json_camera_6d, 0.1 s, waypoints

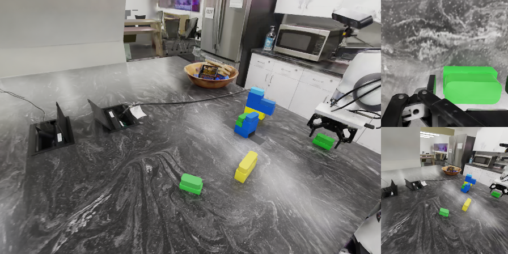R 529 60 734, -4 82 57, -66 -45 60, 87. Camera 464, 4 -82 -57
{"arm": {"position": [0.529, 0.060, 0.734], "rotation": [-0.747, 0.356, -0.562, -0.664, -0.450, 0.597], "gripper": 0.087}}

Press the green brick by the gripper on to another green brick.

{"arm": {"position": [0.531, 0.061, 0.733], "rotation": [-0.749, 0.361, -0.556, -0.662, -0.452, 0.598], "gripper": 0.088}}
